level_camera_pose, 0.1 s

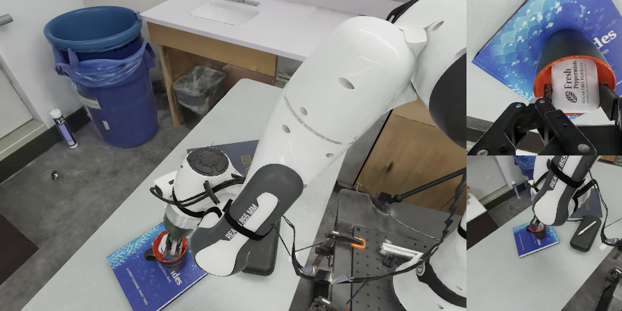R -159 679 331, -34 94 2, -5 0 -100, 49. Camera 809, 0 73 68, 100 0 0
R460670333466594502495500400049

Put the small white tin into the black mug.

R460672333466594502496500400009
